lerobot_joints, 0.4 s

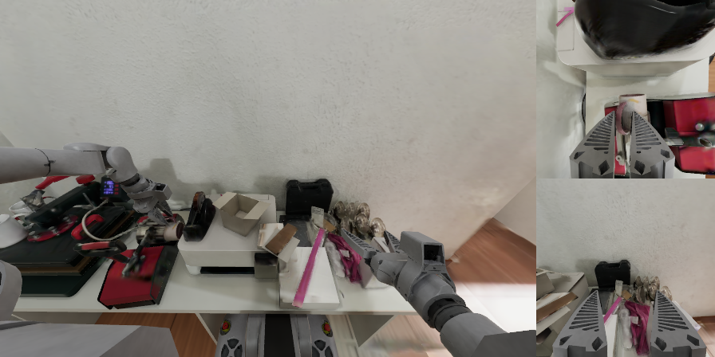R joints -143 5 8 -167 5 -25 6, 214 -262 287, 93 -2 -37, -3 -100 -3, 119. L joints -35 77 127 -84 -12 3 -57, 385 485 162, 18 -7 -98, -98 -3 -18, 36. Base. Camera -115 25 703, 84 2 -55, 1 -100 -1
{"right_j1.pos": -143.3, "right_j2.pos": 5.3, "right_j3.pos": 7.8, "right_j4.pos": -166.7, "right_j5.pos": 5.5, "right_j6.pos": -25.1, "right_j7.pos": 5.6, "right_grip.pos": 99, "left_j1.pos": -35.1, "left_j2.pos": 77.4, "left_j3.pos": 127.5, "left_j4.pos": -83.7, "left_j5.pos": -11.9, "left_j6.pos": 2.9, "left_j7.pos": -56.9, "left_grip.pos": 30, "forward.pos": 0.0, "left.pos": 0.0, "turn_left.pos": 0.0}

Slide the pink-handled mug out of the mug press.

{"right_j1.pos": -143.3, "right_j2.pos": 5.3, "right_j3.pos": 7.8, "right_j4.pos": -166.7, "right_j5.pos": 5.5, "right_j6.pos": -25.1, "right_j7.pos": 5.6, "right_grip.pos": 99, "left_j1.pos": -36.4, "left_j2.pos": 75.8, "left_j3.pos": 129.7, "left_j4.pos": -82.4, "left_j5.pos": -13.2, "left_j6.pos": 2.3, "left_j7.pos": -55.1, "left_grip.pos": 31, "forward.pos": 0.0, "left.pos": 0.0, "turn_left.pos": 0.0}
